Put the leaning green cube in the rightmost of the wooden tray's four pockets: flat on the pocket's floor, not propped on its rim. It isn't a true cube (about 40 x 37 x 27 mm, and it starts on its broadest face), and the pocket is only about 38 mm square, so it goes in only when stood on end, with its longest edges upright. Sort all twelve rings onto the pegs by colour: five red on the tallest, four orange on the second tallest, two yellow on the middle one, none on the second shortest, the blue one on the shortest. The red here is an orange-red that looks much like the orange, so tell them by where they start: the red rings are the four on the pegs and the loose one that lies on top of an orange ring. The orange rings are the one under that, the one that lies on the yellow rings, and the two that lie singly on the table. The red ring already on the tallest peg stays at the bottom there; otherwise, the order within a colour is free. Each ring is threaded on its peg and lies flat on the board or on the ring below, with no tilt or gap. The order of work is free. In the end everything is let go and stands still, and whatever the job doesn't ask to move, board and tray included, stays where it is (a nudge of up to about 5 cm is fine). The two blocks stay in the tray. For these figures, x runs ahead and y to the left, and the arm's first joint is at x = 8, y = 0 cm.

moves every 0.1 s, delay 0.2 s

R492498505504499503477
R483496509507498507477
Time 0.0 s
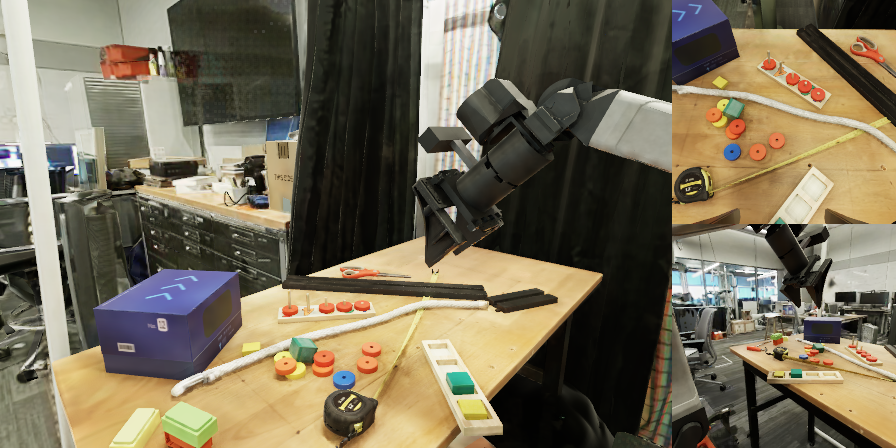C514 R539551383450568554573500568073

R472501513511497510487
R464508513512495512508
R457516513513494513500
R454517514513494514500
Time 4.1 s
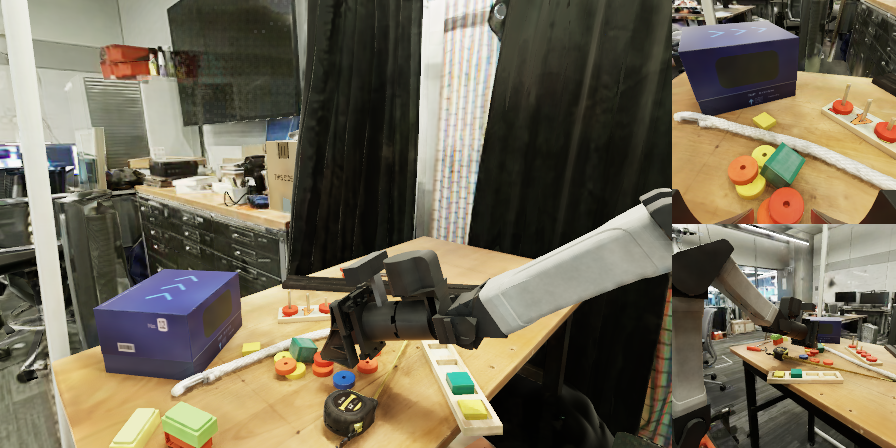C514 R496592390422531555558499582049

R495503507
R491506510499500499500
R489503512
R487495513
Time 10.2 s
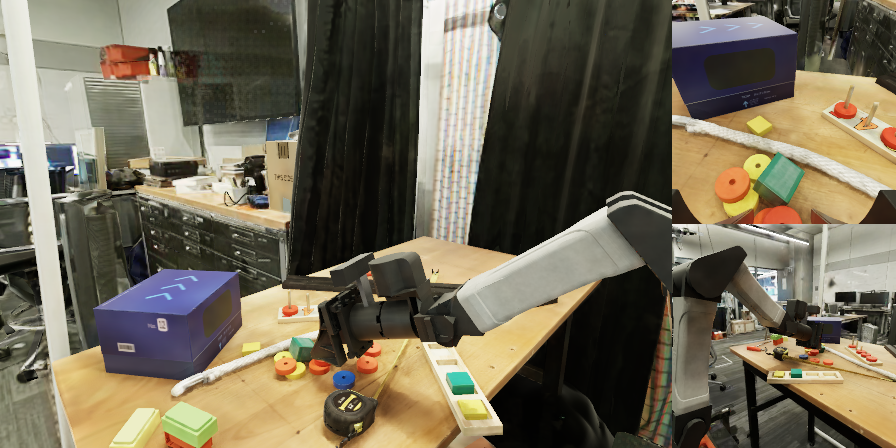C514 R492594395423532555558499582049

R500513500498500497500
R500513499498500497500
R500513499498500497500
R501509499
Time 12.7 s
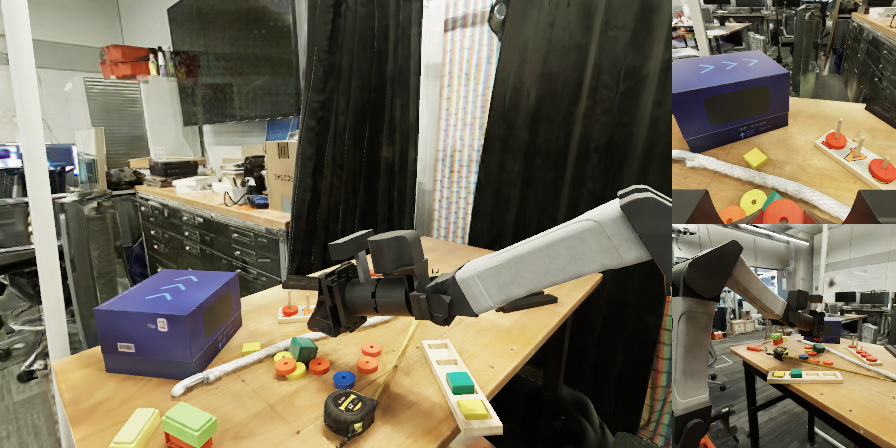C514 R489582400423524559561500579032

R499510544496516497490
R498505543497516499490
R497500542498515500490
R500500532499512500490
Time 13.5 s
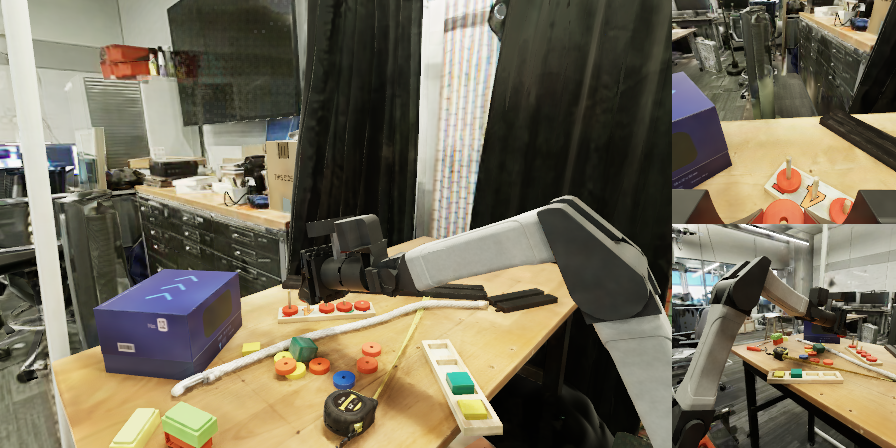C514 R484581424438525575578502563032

R500503516500506500490
R502503513500505500490
R501502512500504500490
R499502511500504500490
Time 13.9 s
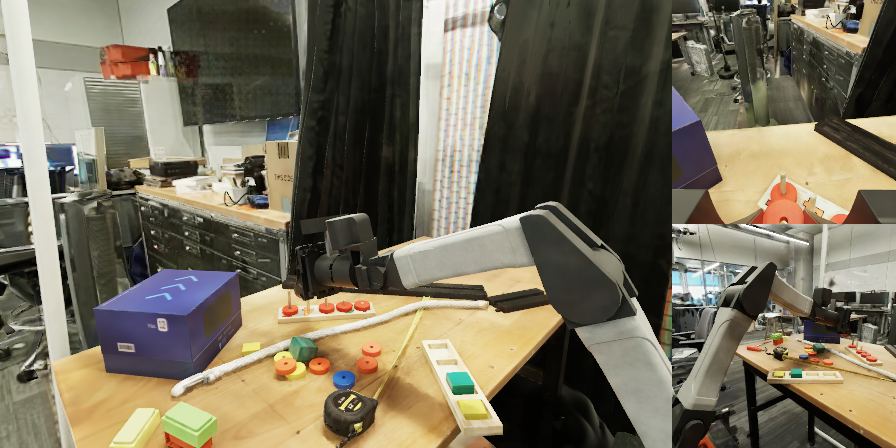C514 R482581429442524578580503559032

R497502511501503501490
R497503510501503501490
R499504508
R500502507
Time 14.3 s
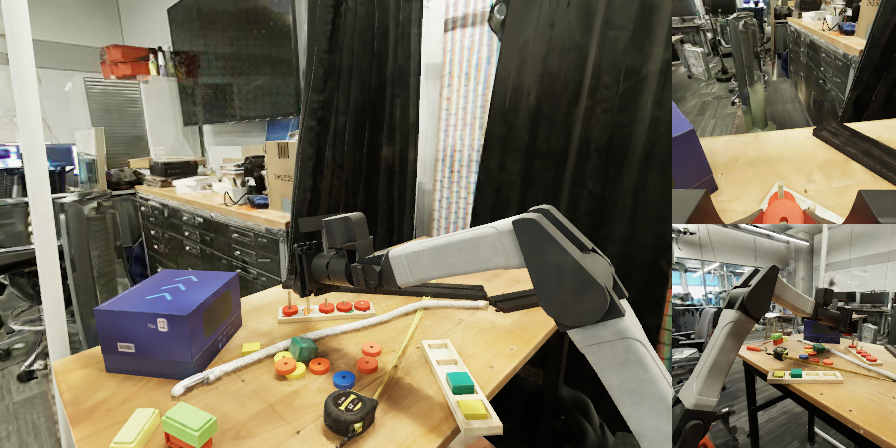C514 R480581432443523579581503558032

R501500506
R502498505
R502499505
R502499505
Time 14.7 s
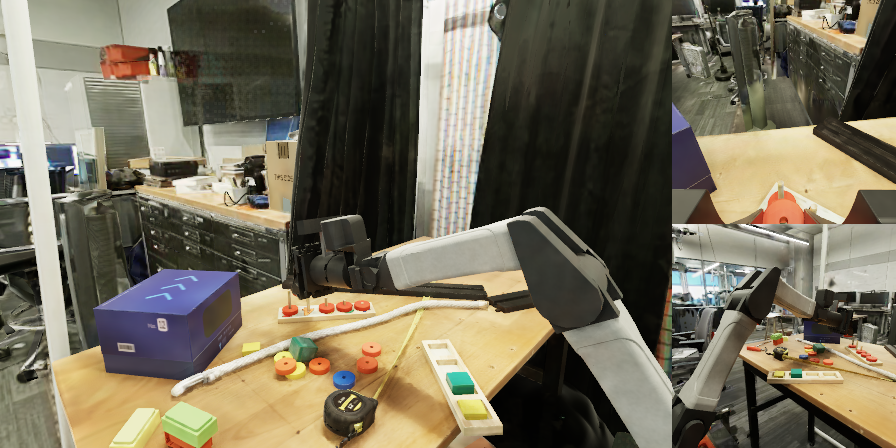C514 R480582432443523579581503558032

R501499505
R501499504
R501499502
hold
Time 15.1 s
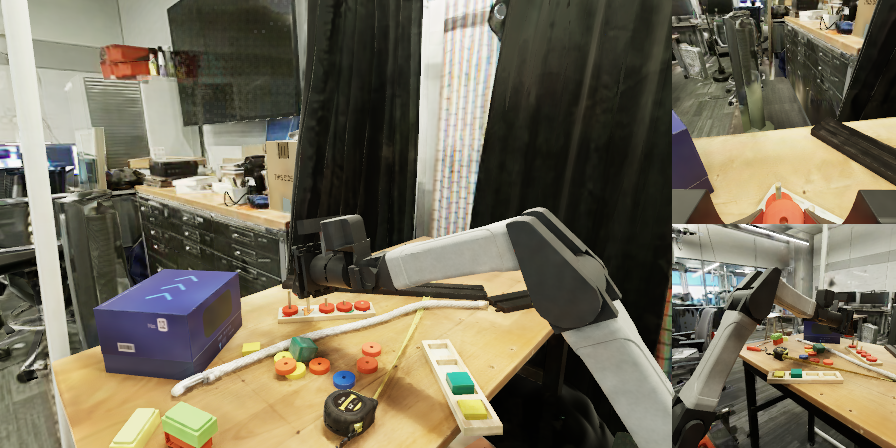C514 R480582433444523580582503557032

hold
hold
hold
hold
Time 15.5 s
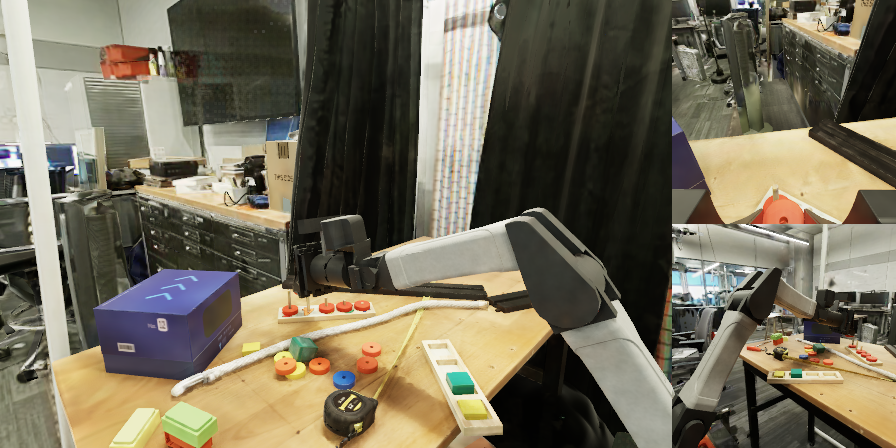C514 R480582434445522580583503556032

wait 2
R499496500501499500490
R498491500502499501490
R495491502
R492490505503499501490
R490491507503499502490
R490495507
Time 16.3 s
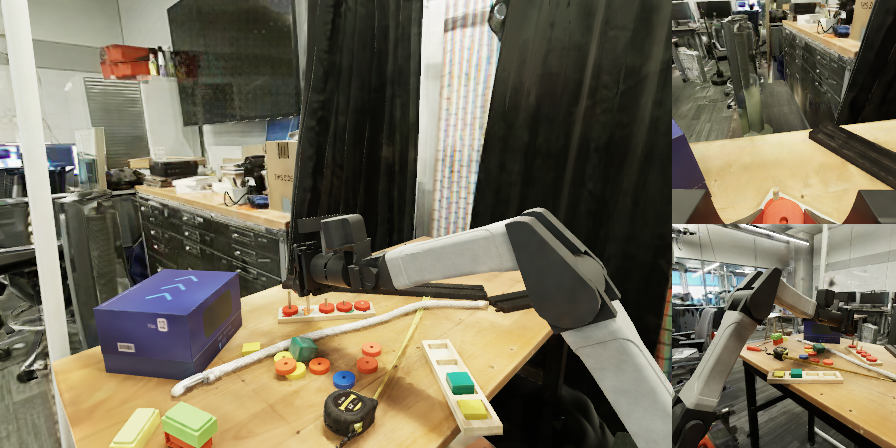C514 R480580434444521580583504556032

R490501507
R489504507
R490509506
R492513505
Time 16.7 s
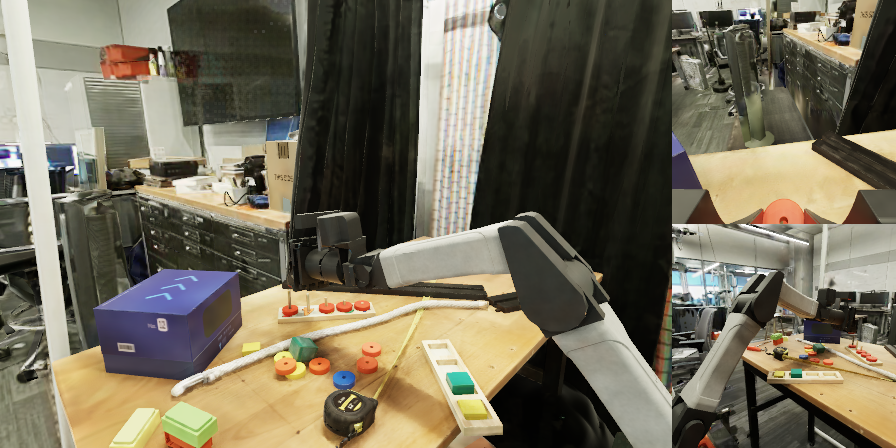C514 R477579436444518581583504556032

R494515504
R494513504499499498490
R492507502498500502490
R491502501496500506490
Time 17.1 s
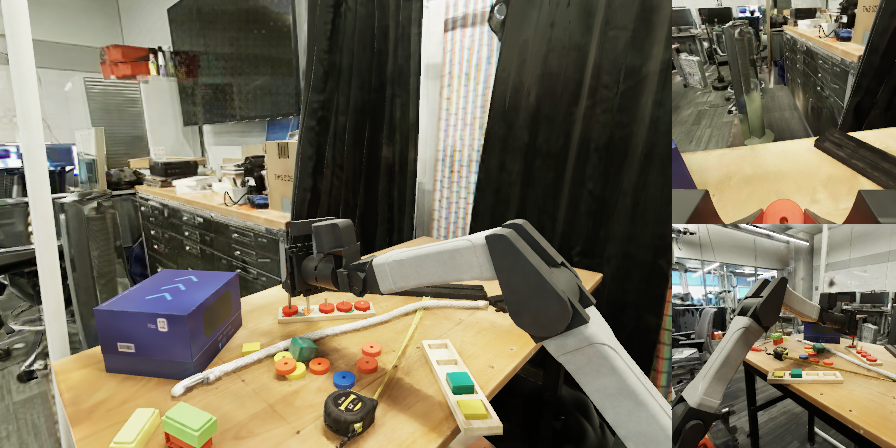C514 R475583438444519581583504556032

R495501502501499499490
R499503504506497491490
R497503502502499496490
R494503499496500505490
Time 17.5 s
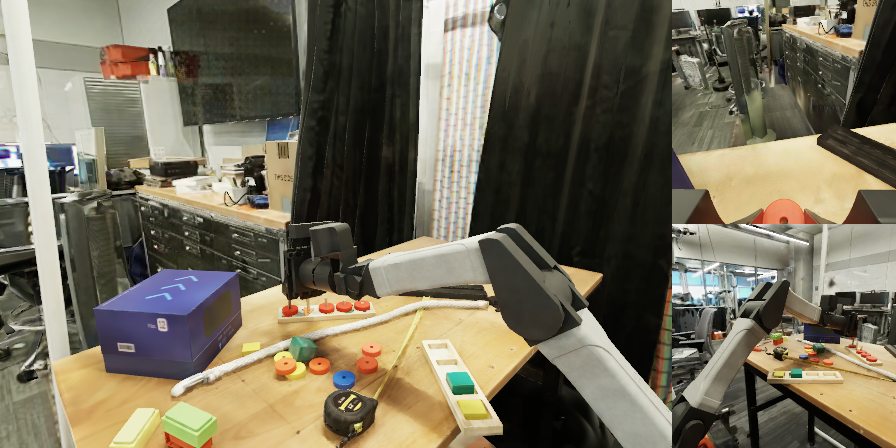C514 R474585439444519581583506556032

R496503501499499500490
R499503502505498492490
R497503501501499497490
R494502499496500505490
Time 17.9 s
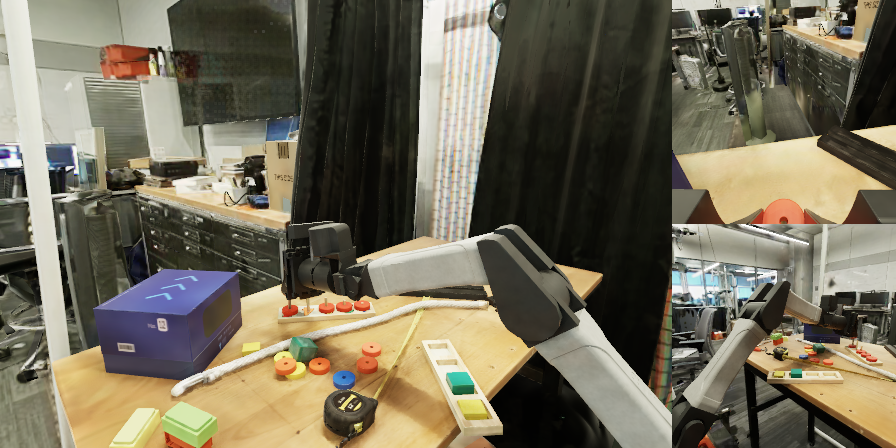C514 R474585439444519581583505556032

R497503500499499500490
R500503502505498492490
R497503500501499497490
R494503499496500505490
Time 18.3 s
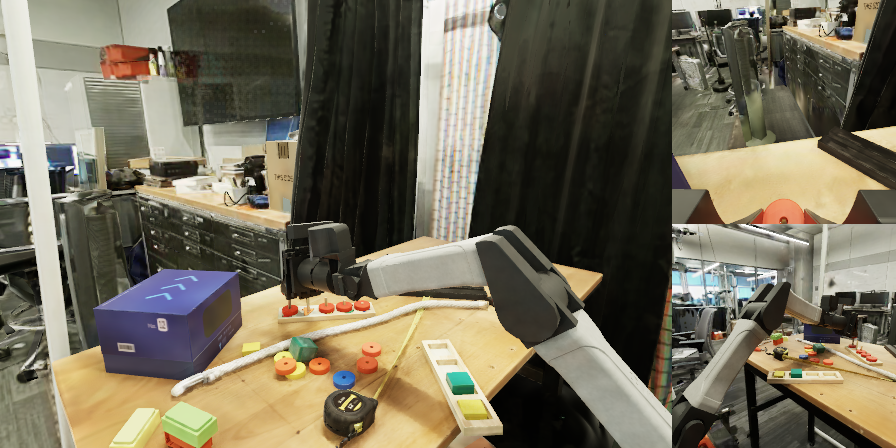C514 R473585440444518581583505556032

R494503498494501507490
R497504500500499499490
R500505502506497490490
R501505502506497488490
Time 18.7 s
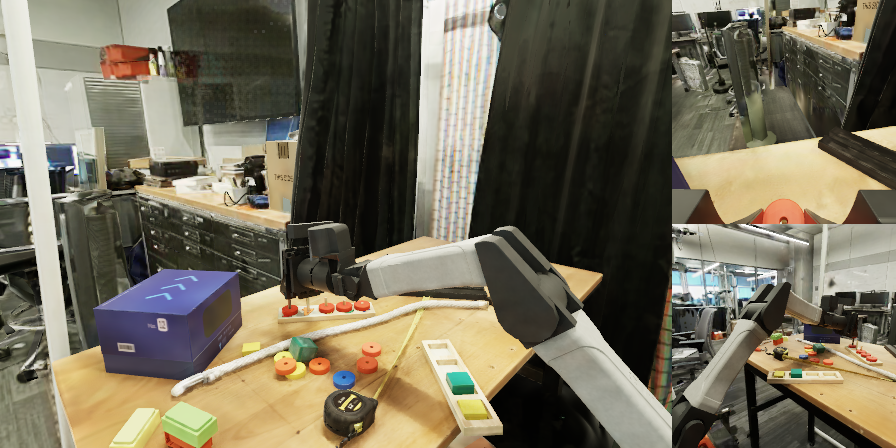C514 R473584440444518581583507556032

R498506501502498494490
R496508499498499500490
R496508498497500501490
R497508498497499500490
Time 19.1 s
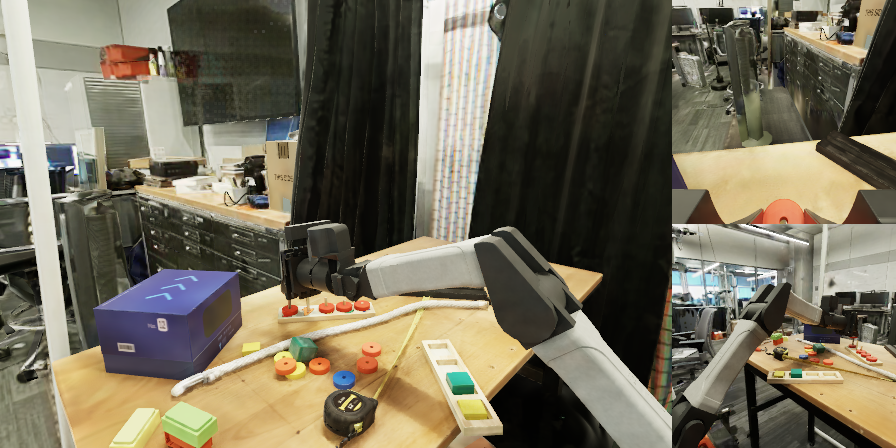C514 R473584440444518581582501557032

R497508498
R498508499
R497508499
R497508499
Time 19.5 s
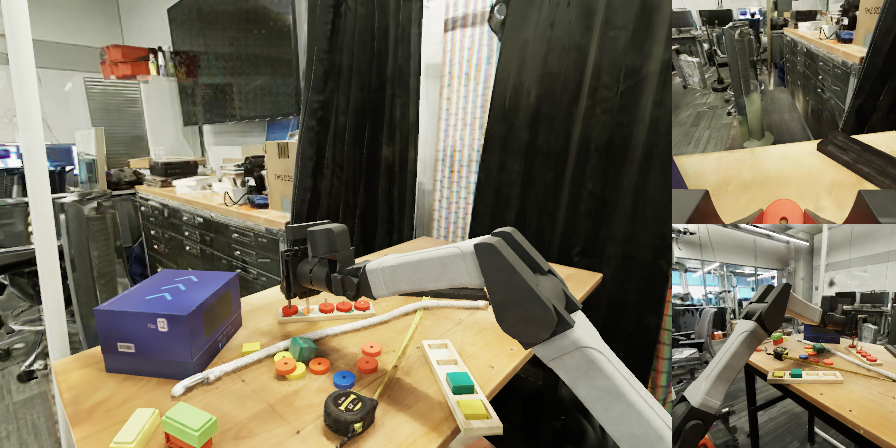C514 R473584440444518581583503556032

R498508498
R499507498
R500502498
hold
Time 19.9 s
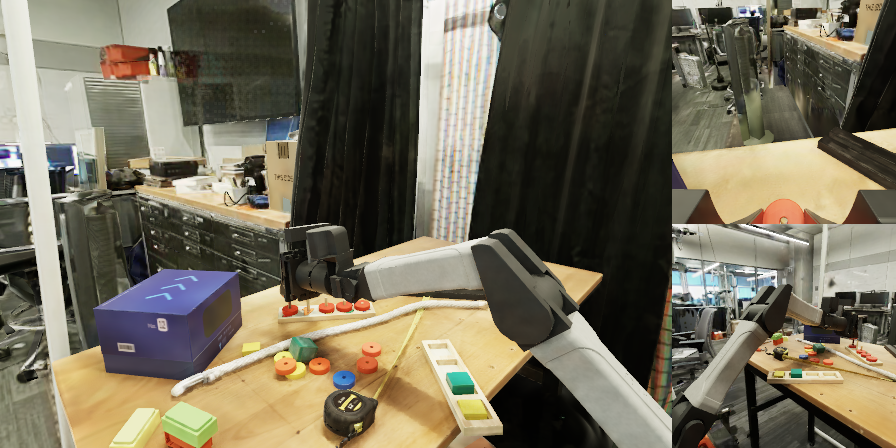C514 R473586441444519581583503556032

hold
R501503499
R501506499499500499490
R501512499498500498490
R501517499497500497490
R501520499497500497490
R501523498497500496490
R501522498497500496514
R502522499497500496512
R502522499497500496510
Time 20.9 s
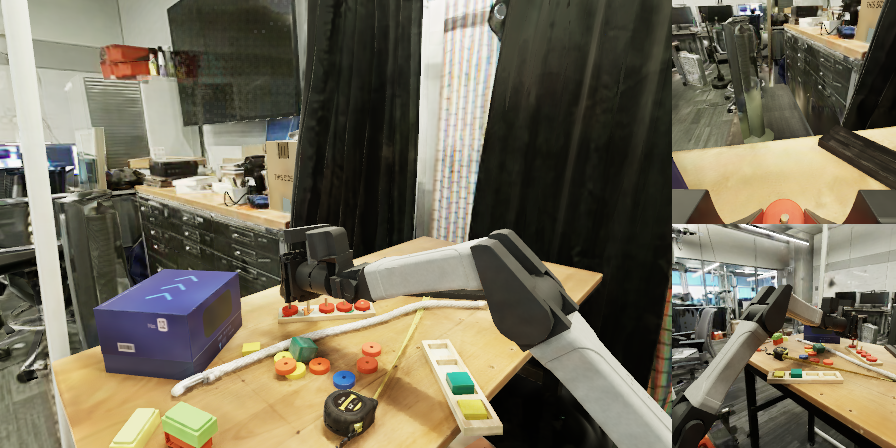C514 R473587440444519581582503556033

R502518499497500497500
R501511499
R501507499
R500507499
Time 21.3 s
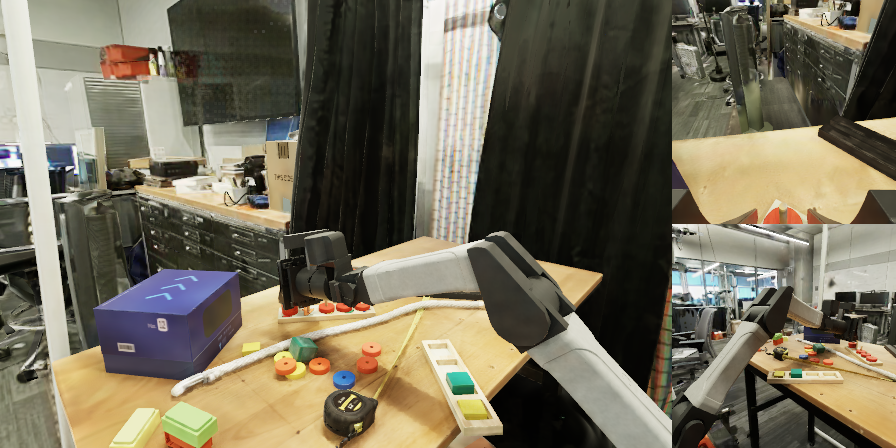C514 R473591440445523580583502556043

R501501499500500500500
R501495499501500501500
R501480500503500503500
R500465500505500506500
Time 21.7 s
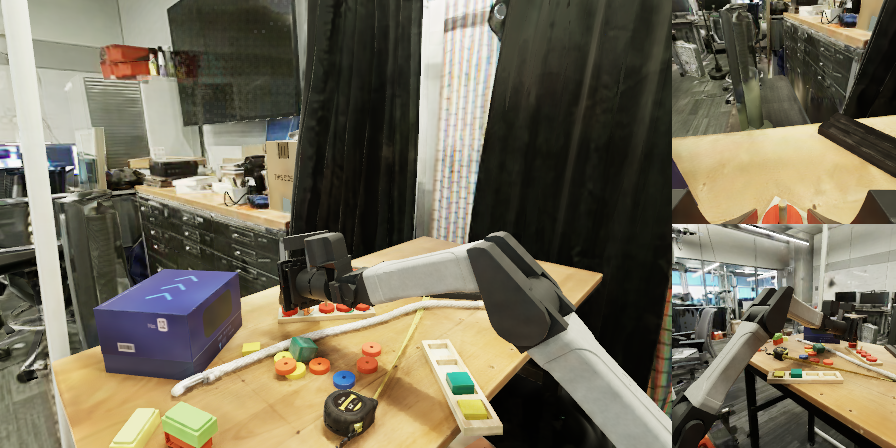C514 R473592440445524580583502556043

R500454498506500508500
R501443496507500510500
R504441489505501511514
R507441482503501512514
R511451470499502512507
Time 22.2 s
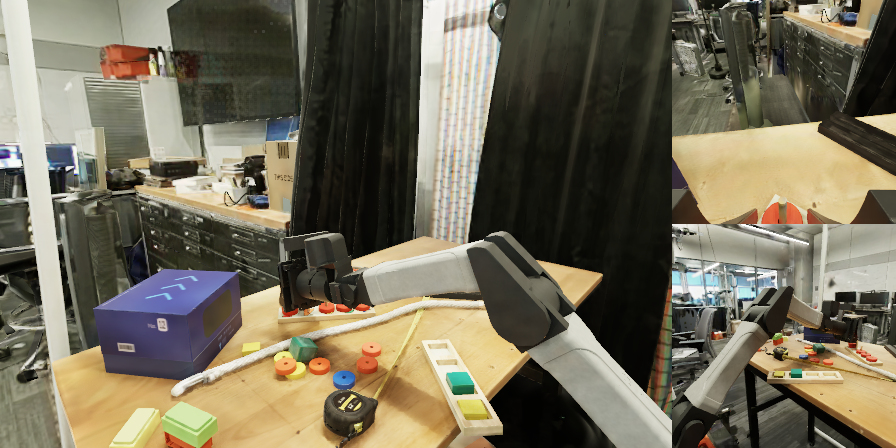C514 R473591440445524580583503556046

R512463461495502511500
R509471468496502510500
R510476467495503509500
R513480467494504509500
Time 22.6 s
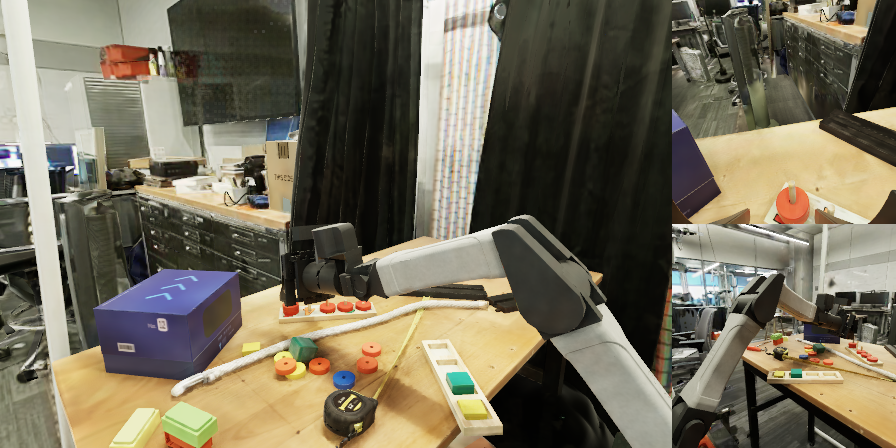C514 R476586431444525579582510556056

R518483462492505509500
R517480459491505509500
R517479458491505509500
R518480458491505509500
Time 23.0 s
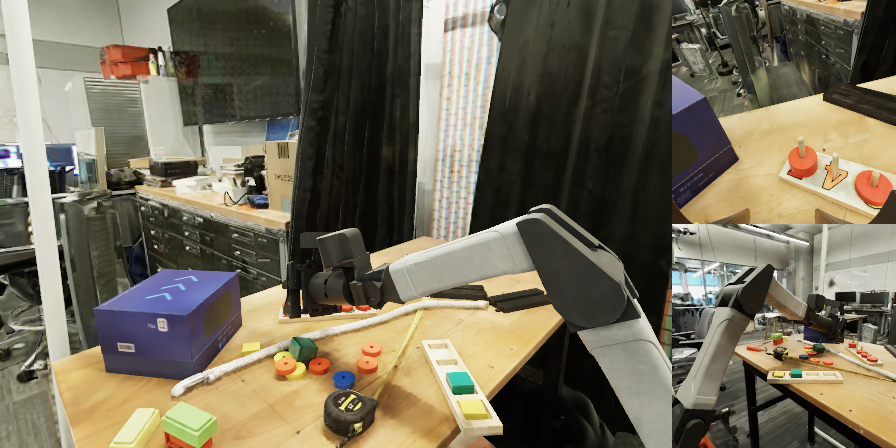C514 R479589421444530577583517553056

R518485461492505508500
R516488466492505507500
R513488473494505506500
R511487480496505506500
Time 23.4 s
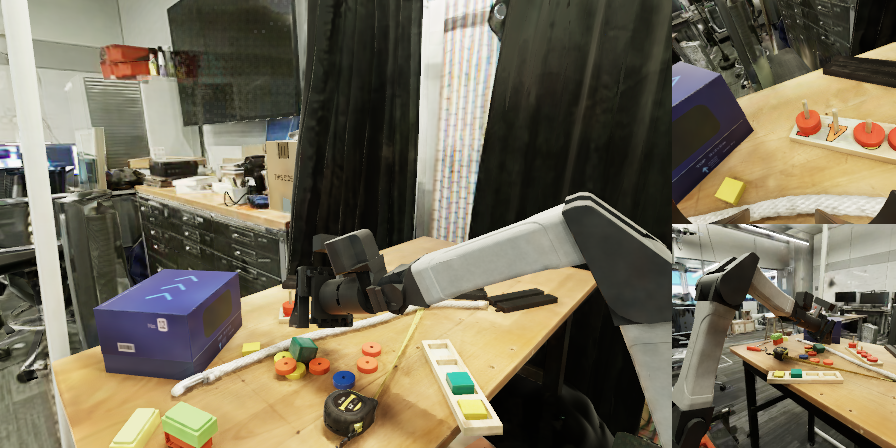C514 R484589406444537574583528548056

R509488485497505505500
R507488488498504504500
R506488491499503504500
R505488491499503504500
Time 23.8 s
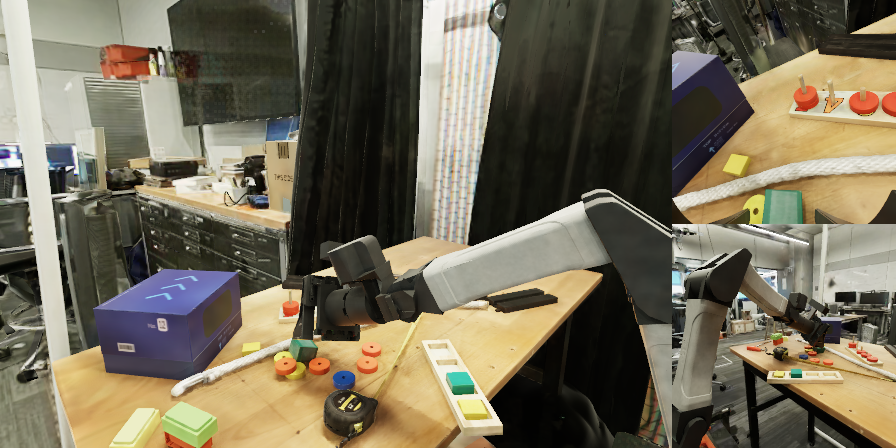C514 R486591400445541573584532544056

R505485493500503504500
R503484497501503503500
R502485499502502503500
R501487501502502502500
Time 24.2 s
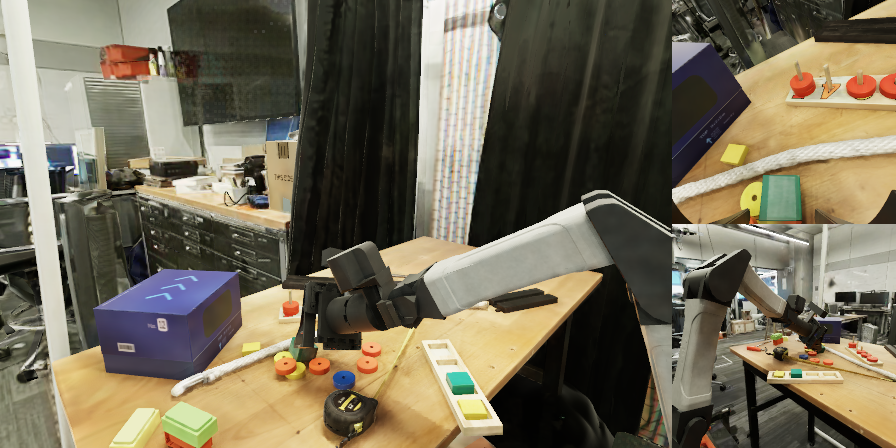C514 R487594397447544572584534542056

R501487501502502502500
R501486501503502502500
R501486501503502502500
R501486501503502502500
R500486501502501502500
R500486501502501502500
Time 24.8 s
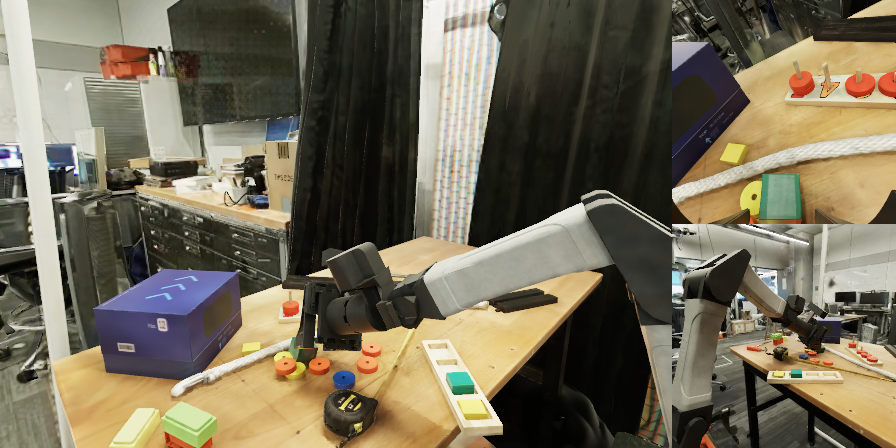C514 R487595397447544572584534541056

R500487501502501502500
R500487500502501502500
R500487500502501503500
R500488500502500503500
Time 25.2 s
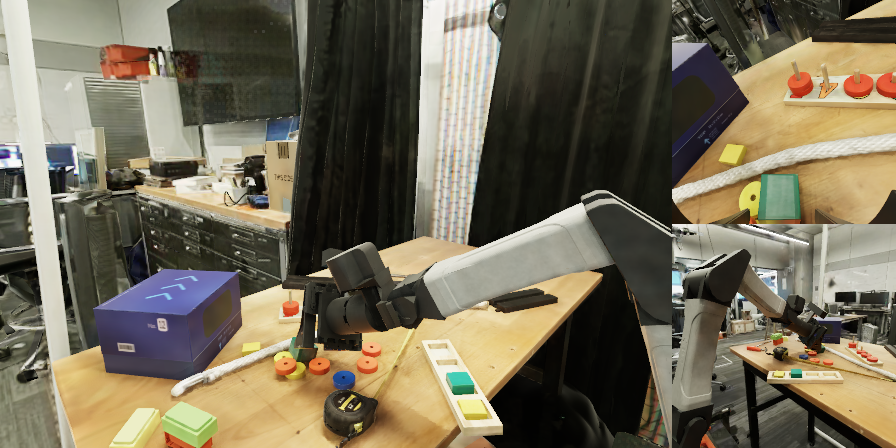C514 R487595397448544573585534540056

R500491501
R499495501
hold
hold
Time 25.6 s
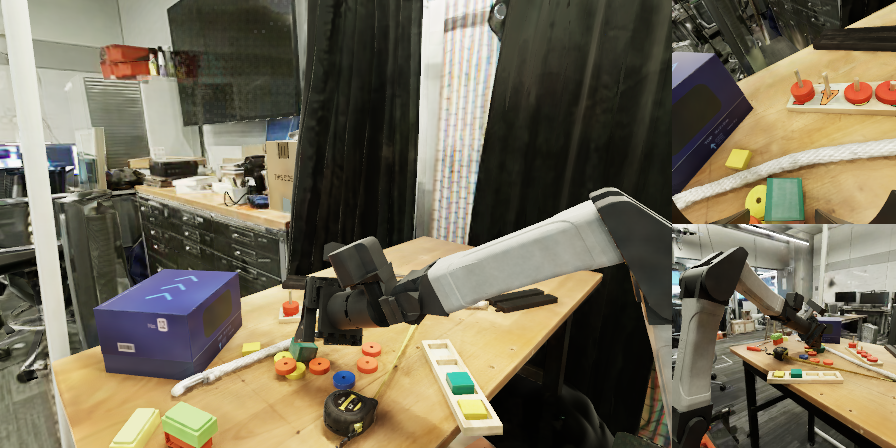C514 R487591397447542574584535541056

hold
hold
R500502501
R500503501
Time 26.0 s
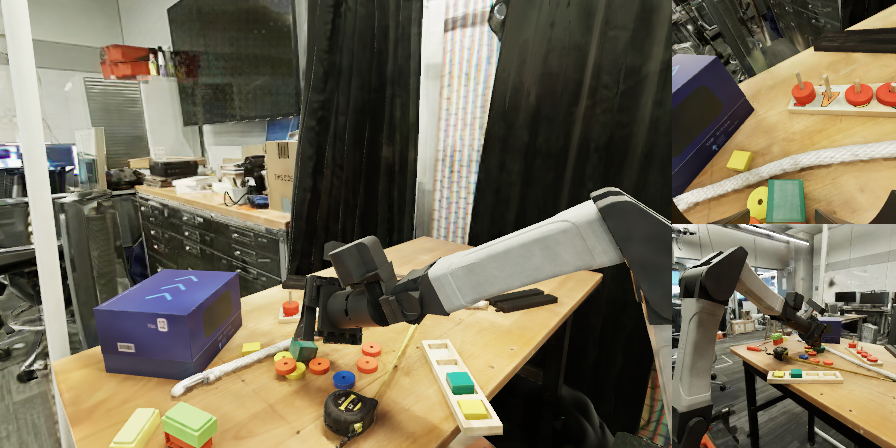C514 R487591397447541574584535541056

R500503500
R500504499
R500504499
R499508502499500498500
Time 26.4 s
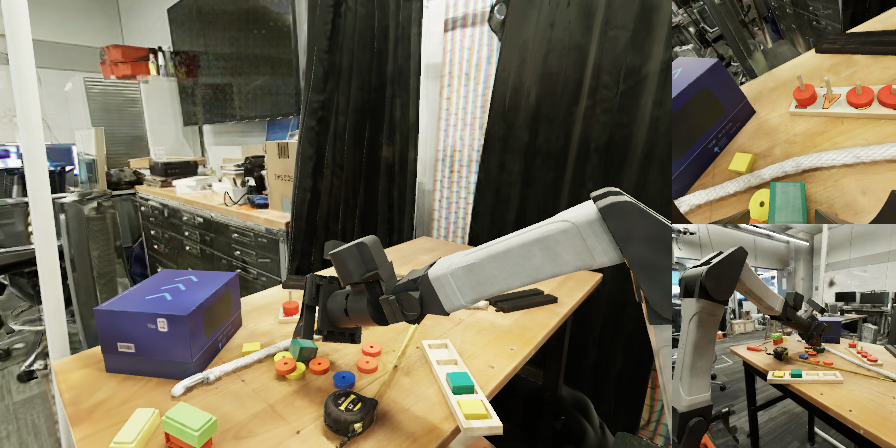C514 R487590397447540574584536541056

R497512505499501497500
R494516507498501496500
R491520510498501496500
R491517510498501497500
R493514508499501497500
R496508507
R497504506
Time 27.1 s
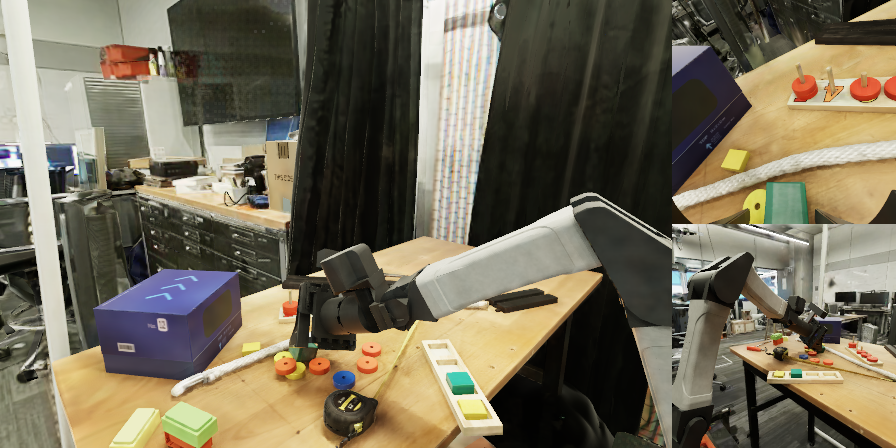C514 R484595399448543574585534540056

R498502505
R498502505
R498503505
R499503504
